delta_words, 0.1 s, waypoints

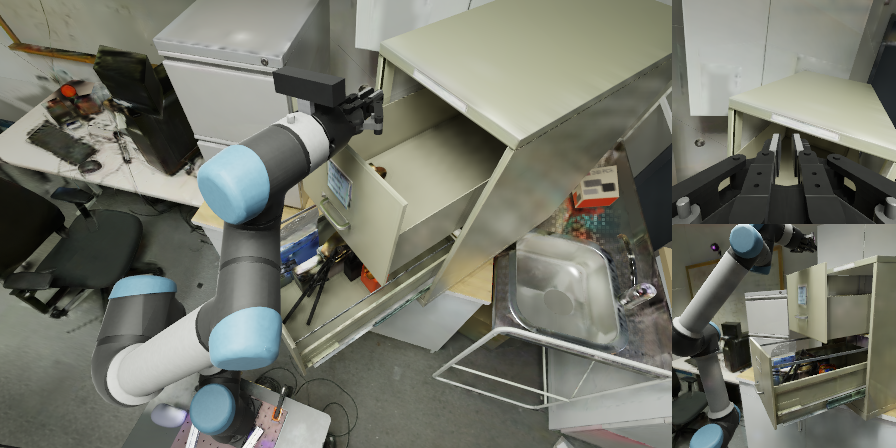R 53 320 461, 59 16 79, 81 -16 -57, 12. Camera 1150, 0 82 57, 100 0 0

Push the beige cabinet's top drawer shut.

R left 27 up 25 near 25 tipaway 4 cw 4 tipright 2 close 7
